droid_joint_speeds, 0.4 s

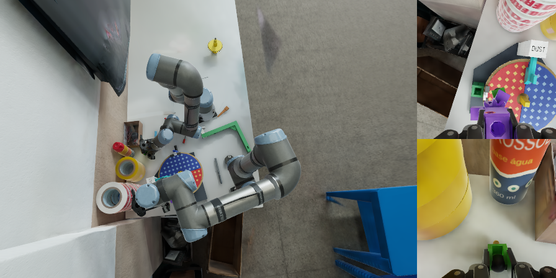R joints -41 -103 -149 1 60 54, 458 -187 26, 56 -11 -82, -19 -98 0, 22. L joints -93 -78 -91 -100 90 -4, 392 149 391, 0 -1 -100, 0 -100 1, 27. Camera 219 244 1429, -11 -24 -96, -91 42 0

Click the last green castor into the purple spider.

[-0.01, 0.25, 0.01, -0.22, 0.07, -0.01, 1.00, 0.02, -0.02, -0.01, -0.06, -0.06, 0.00, 1.00]
